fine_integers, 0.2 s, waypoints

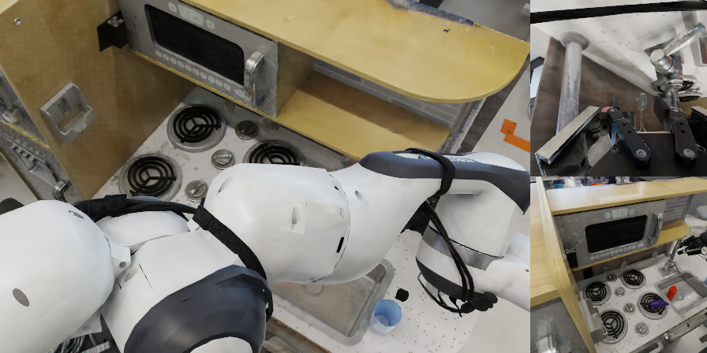R 727 -251 111, 42 66 -62, -84 55 1, 48. Camera 215 -306 897, 44 30 -84, 56 -83 0
72708,-25080,11110,-10918,20282,5420,4841

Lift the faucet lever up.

74088,-24884,10706,-10714,20213,5280,4846
